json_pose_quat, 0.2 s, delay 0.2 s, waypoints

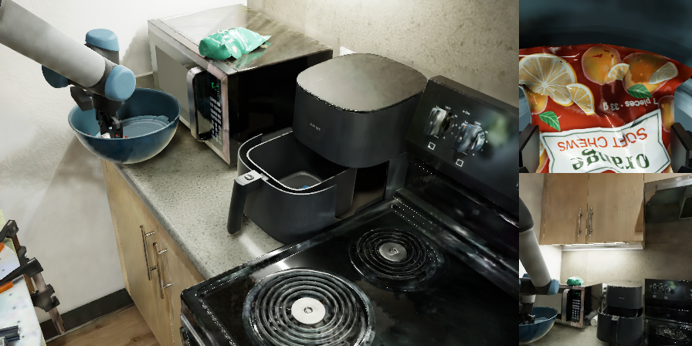R 441 355 56, -7 6 -100, -2 100 6, 72. Camera 123 -902 787, 44 70 -56, 85 -53 0
{"arm": {"position": [0.441, 0.355, 0.056], "rotation": [0.035, 0.012, -0.999, -0.030], "gripper": 0.072}}

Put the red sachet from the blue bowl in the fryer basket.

{"arm": {"position": [0.445, 0.354, 0.155], "rotation": [0.035, 0.011, -0.999, -0.029], "gripper": 0.032}}
